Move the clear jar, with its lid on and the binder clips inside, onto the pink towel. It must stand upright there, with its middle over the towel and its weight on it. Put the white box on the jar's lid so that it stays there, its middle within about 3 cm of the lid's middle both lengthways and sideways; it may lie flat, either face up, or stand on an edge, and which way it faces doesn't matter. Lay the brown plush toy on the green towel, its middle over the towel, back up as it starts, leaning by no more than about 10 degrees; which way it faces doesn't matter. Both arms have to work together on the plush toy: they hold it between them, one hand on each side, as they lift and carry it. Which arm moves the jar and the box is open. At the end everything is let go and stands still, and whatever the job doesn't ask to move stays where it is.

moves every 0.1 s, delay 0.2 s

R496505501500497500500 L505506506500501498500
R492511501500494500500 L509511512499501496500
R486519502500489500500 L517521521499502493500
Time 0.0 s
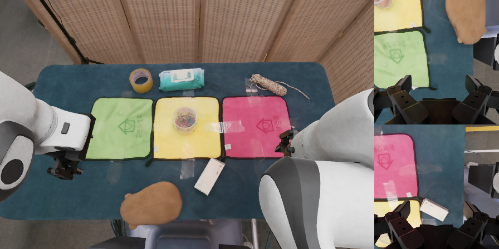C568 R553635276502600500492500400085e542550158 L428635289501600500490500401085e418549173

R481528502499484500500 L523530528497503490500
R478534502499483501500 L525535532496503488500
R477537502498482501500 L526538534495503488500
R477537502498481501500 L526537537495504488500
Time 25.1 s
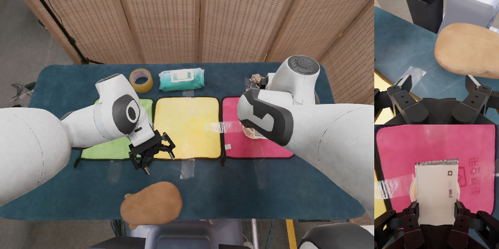C568 R566684329504600500599496485049e546553235 L471680287531578446412501452085e429548237

R498512509499499504490 L473494494503506503500
R498512508499499504490 L478495497503505503500
R499512509499499504490 L480495499503505503500
R499512509500499504490 L481496500503505503500
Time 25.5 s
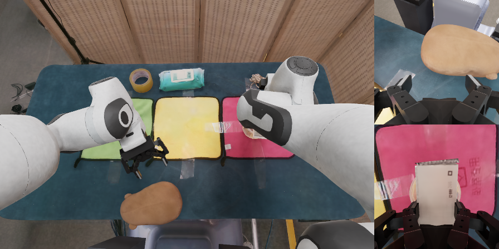C568 R566685329504600500599496485049e546553236 L466679283528578445410502457085e428547234

R499512509500499504490 L481496500503505504500
R498512509500499504490 L481496501503504504500
R498513508499499504490 L481496501503504503500
R498512508499499504490 L482496501503504503500
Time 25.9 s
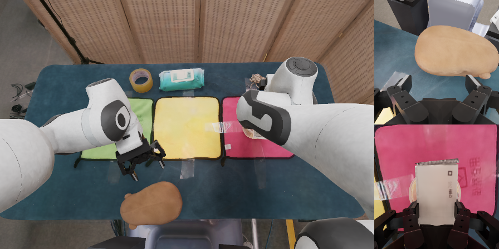C568 R566686329504600500599496485049e546553237 L463679281526579444409501460085e427546232

R498511509499499504490 L484496503503503503500
R498510509500499505490 L486497504502502503500
R499509509500499505490 L488497505502502503500
R499509509500499504490 L488497506502502503500
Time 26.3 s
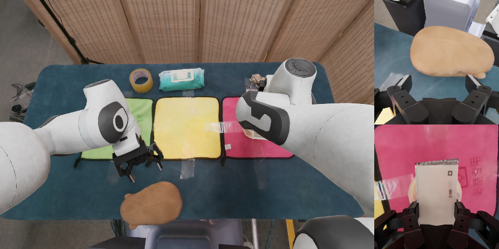C568 R566686329504600500599496486049e546554237 L462679280525579444408502461085e427546231

R499509509500499504490 L488498506503502503500
R499508508500499503490 L488498507503502503500
R499507507 L491497506502501502500
R499504504 L495498505
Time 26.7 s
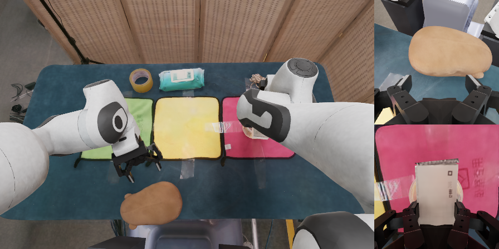C568 R566688330501600500599499486049e546554238 L460678280523579444407501462085e427545230

R499501502 L498499504
L500500502
R499500498 L501501502
R499500498 L501501501
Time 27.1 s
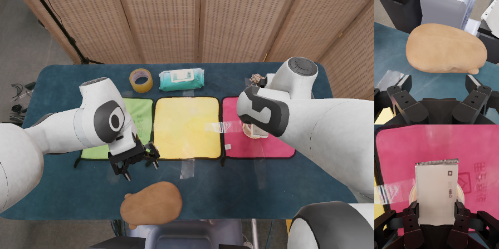C568 R566689332500600500599500487049e546555240 L458678281523581445407501463085e426545229

R499500498 L501501501
R499500498 L501501501
R499500498 L501501501
R499500498 L501501501
R499500498 L501501501
R499500498 L501501501
R499500498 L501501501
R499500498 L501501501
R499500498 L501501501
R499500498 L501501501
R499500498 L501501501
R499500498 L501501501
R499500498 L501502501
R499500498499500500529 L501502500500500501460
R499500498499500500529 L501502500500500501460
R499500498499500500529 L501502500500500500460
R500500499500500500523 L501502500500501500460
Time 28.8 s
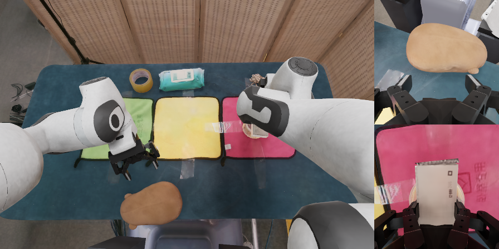C568 R565689332500600500599500487055e546555240 L458678282522581445407500462071e426545229

R502499501500501500511 L500502501500500500460
R503498501 L500501501500500500460
R503498501 L500501501500500500469
R503498501 L500500501500500500483
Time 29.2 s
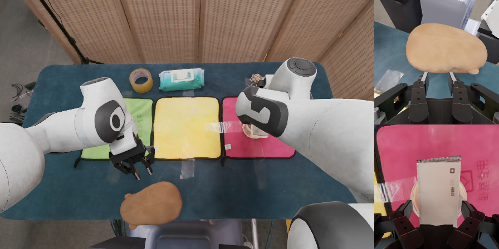C568 R565689331500600499599500487078e546555240 L458678282522581445407500462018e426545230

R503498501 L500500501500500500495
R503498501
R502498501
R501498502
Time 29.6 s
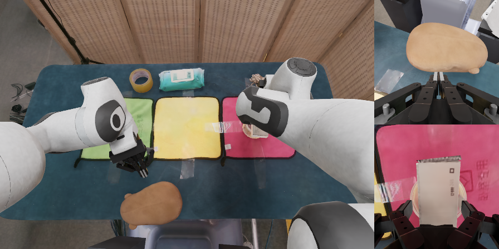C568 R565689331500600499599500487078e546555240 L459678282522581445407500462002e427545230

R500498502
R500498502
hold
hold
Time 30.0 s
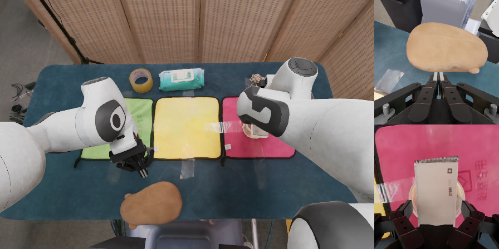C568 R565689331500600500599500486078e546555240 L459678282522581445407500462002e427545230

hold
hold
R500492499
R500483499
R498469497
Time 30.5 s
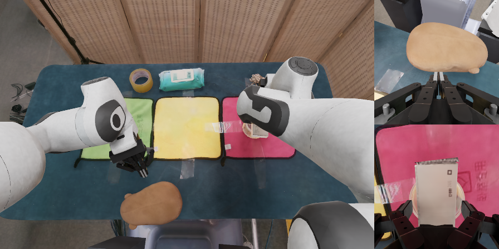C568 R565689332500600500599500486078e547555239 L459678282522581445407500462002e427545230

R495457494
R495459492501499499500
R488464482502498498500
R481473472502497497500
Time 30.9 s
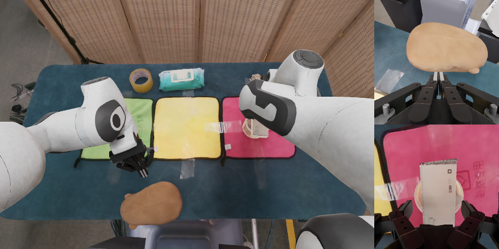C568 R564680332497600500599502485078e547552235 L459678282522581445407500462002e427545230

R474480462502496496500
R469485456502496496500
R467485454503496497500
R467485454504496497500
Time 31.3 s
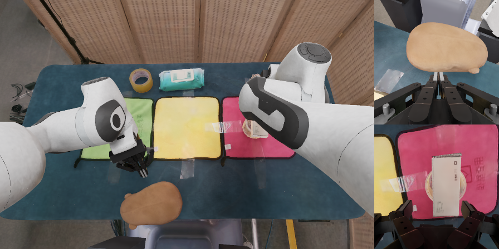C568 R558672326498600501599502486078e547548225 L459678282522581445407500462002e427545230

R477489465504496497500
R478491465505496497500
R476492465505496496500
R472493462505496496500
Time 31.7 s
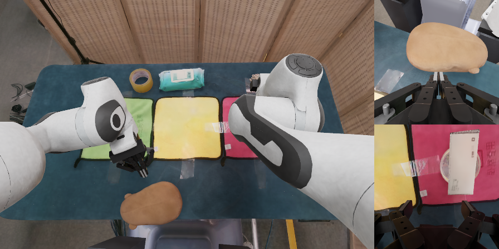C568 R549668317497600502599503488078e546544214 L459678282522581445407500462002e427545230

R478495469505496497500
R476495468505496497500
R476495466505496497500
R472495462506496497500
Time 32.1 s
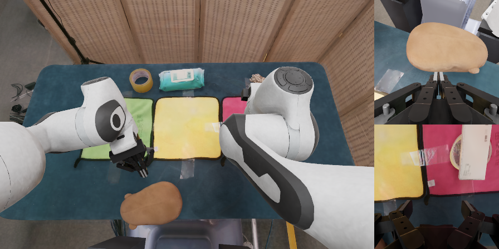C568 R541666309498600504599503489078e547542205 L459678282522581445407500462002e427545230

R478496469505496497500
R477497467506496497500
R477498466506496497500
R473499462506496497500
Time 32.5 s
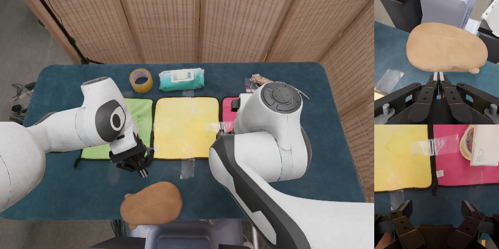C568 R533665300498600505600503491078e547542197 L459678282522581445407500462002e427545230

R479500470506496497500
R478500468506496497500
R477500467506496497500
R473500463506496497500
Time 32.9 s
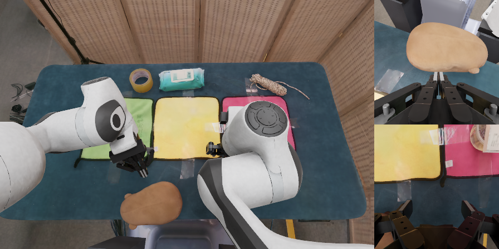C568 R525664292498600507600503493078e548542188 L459678282522581445407500462002e427545230

R480500471506496497500
R479500470507496497500
R478500468507496498500
R473501464507496498500
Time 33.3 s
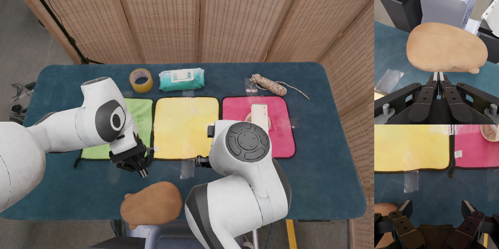C568 R517664284499600509600501495078e549543181 L459678282522581445407500462002e427545230

R480501471506496499500
R478500469506497499500
R477500468506497500500
R472501464506497500500
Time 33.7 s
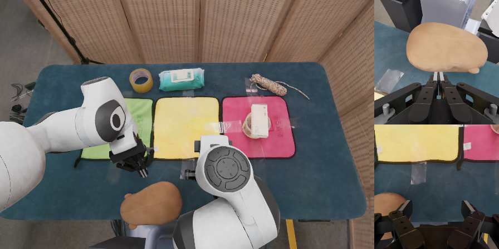C568 R509664276501599512600500498078e551544175 L459678282522581445407500462002e427545230

R478501470505497500500
R478502468505497500500
R477503467505498501500
R473505463505498501500
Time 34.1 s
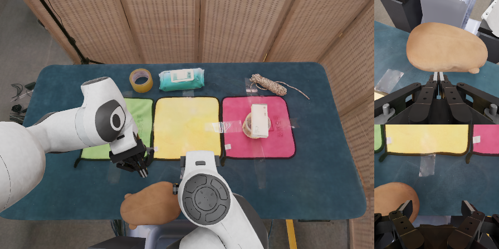C568 R501664268501599515600499500078e553546170 L459678282522581445407500462002e427545230

R480504470505498501500
R479506470505497501500
R478508469505497501500
R474510466505497501500
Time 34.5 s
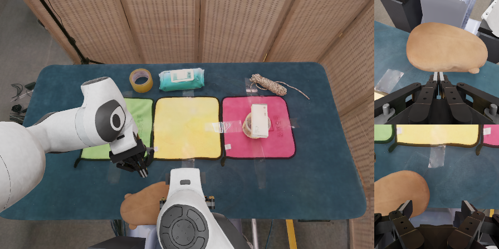C568 R494665260501599517600499501078e555547167 L459678282522581445407500462002e427545230

R481509473505498501500
R480512473505498501500
R479514472504498501500
R475517468504497501500
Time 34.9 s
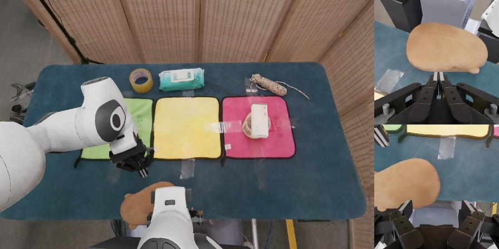C568 R486667251501598520600498503078e556548165 L459678282522581445407500462002e427545230

R480516474503497501500
R480519475502497501500
R482520478
R482521478501498501500
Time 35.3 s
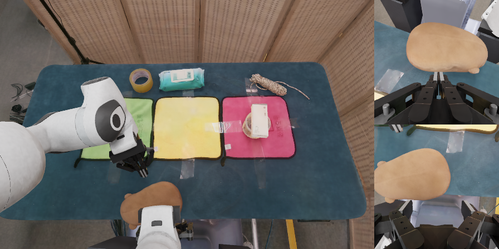C568 R479669244501597524600498505078e555548165 L459678282522581445407500462002e427545230

R483520479
R484518481
R487515485
R488512488500498501500
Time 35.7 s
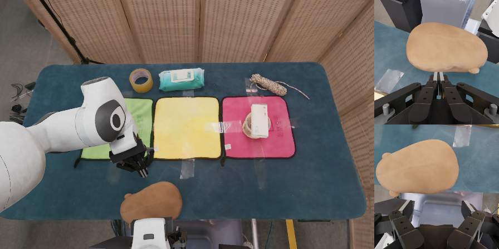C568 R475672239501597525600498505078e553547166 L459678282522581445407500462002e427545230

R488511489
R488510489
R488510489
R488510490
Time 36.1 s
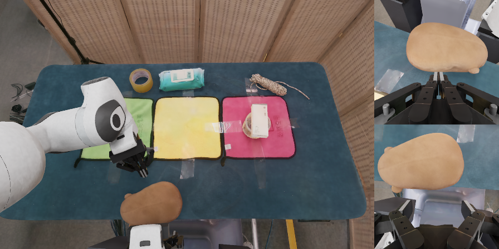C568 R473674237500597526600498505078e551546167 L459678282522581445407500462002e427545230

R489510491
R491509493
R493508495
R494507497
